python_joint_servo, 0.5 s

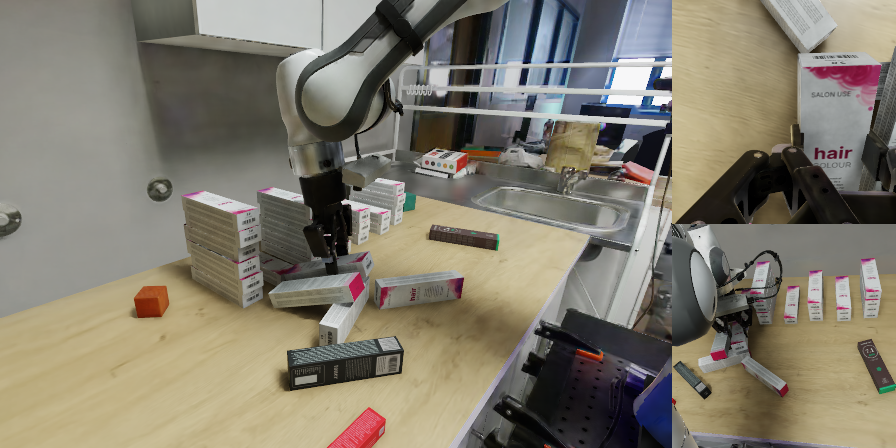R joints 9 17 6 -118 -4 123 0, 514 129 71, -20 -7 -98, -28 96 -2, 45. Camera 135 569 365, 62 -70 -35, -75 -66 2
arm.servo_j([0.160, 0.300, 0.098, -2.064, -0.076, 2.146, 0.007])
arm.gripper.move(0.045)

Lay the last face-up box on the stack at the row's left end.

arm.servo_j([0.170, 0.140, 0.132, -1.845, -0.051, 1.939, 0.131])
arm.gripper.move(0.006)
